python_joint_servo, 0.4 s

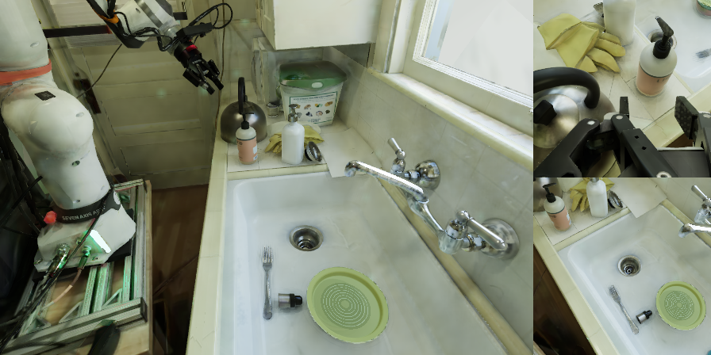R joints 33 2 26 -126 -45 107 -51, 382 323 230, 46 -50 -73, -74 -67 -1, 47. Camera 245 -604 509, 25 77 -58, 94 -34 -5
arm.servo_j([0.572, 0.037, 0.455, -2.200, -0.779, 1.871, -0.884])
arm.gripper.move(0.047)

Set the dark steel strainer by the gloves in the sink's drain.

arm.servo_j([0.467, -0.112, 0.332, -2.247, -0.498, 1.964, -1.007])
